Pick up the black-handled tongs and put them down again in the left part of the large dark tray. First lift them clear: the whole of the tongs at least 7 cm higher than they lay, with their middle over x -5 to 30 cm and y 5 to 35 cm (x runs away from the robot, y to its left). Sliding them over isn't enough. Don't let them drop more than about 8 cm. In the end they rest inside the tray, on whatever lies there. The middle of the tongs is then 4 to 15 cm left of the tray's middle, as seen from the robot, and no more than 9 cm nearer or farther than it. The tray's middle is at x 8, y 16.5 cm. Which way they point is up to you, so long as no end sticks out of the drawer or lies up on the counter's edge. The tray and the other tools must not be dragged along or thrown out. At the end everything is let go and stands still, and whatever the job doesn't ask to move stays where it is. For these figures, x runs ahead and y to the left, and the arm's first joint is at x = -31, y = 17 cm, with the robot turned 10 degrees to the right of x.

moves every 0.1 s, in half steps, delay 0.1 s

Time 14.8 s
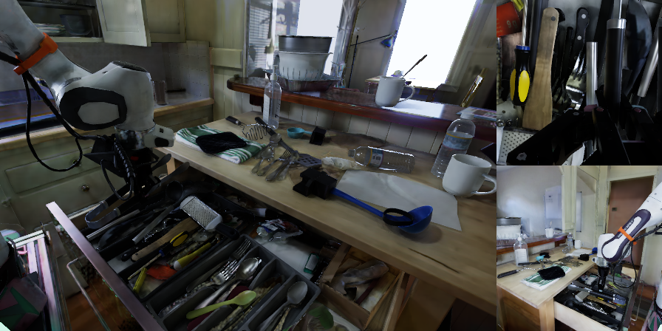C527 R431602392487599505414486549013e381461321

R467560528502520498490
R456578536503526496490
R460568531503522496490
R468572534503522496490
R478568537503520496490
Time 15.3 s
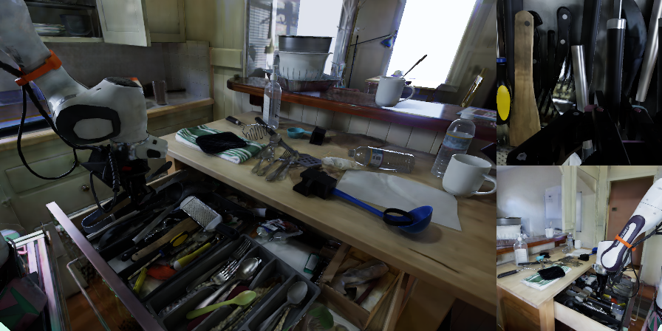C527 R425611396488599506419487557013e386461329

R486558536503518496490
R499552538502512498490
R509542541502508498490
R517534542502506498490
R519528540502506498490
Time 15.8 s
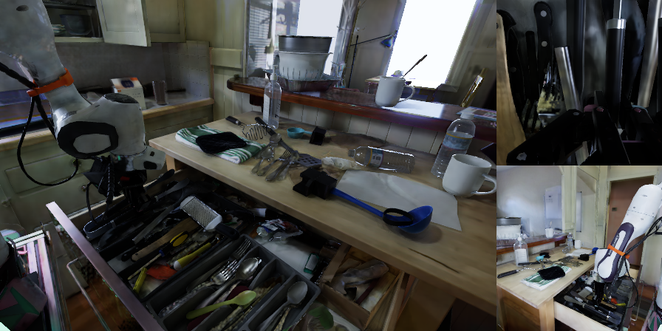C527 R423620400490599507423488563013e393462341

R516522532
R513520527
R511520521
R510522519
R510522517
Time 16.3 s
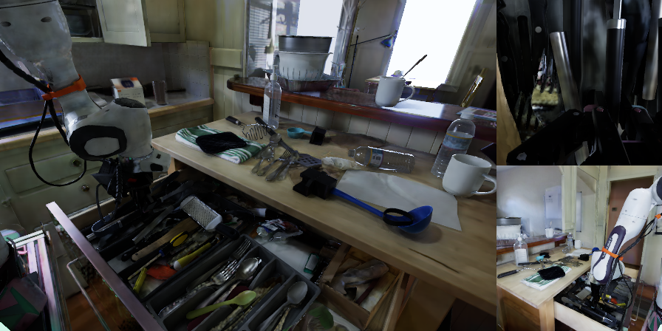C527 R425623404490599507424488564013e397464347

R508522517
R508516515
R505512511
R505508509
R505508505
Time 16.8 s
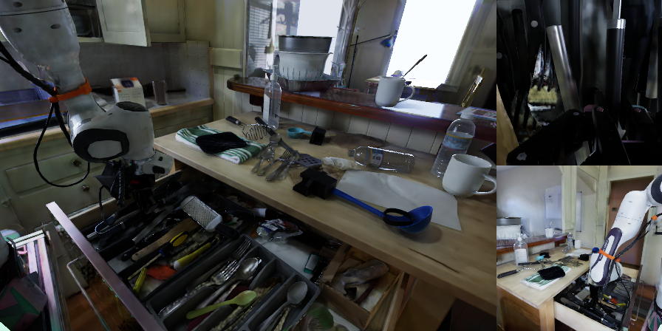C527 R426625406490599507425488565013e399466351

R505506505
R505506505
R503506506
R502504504
hold
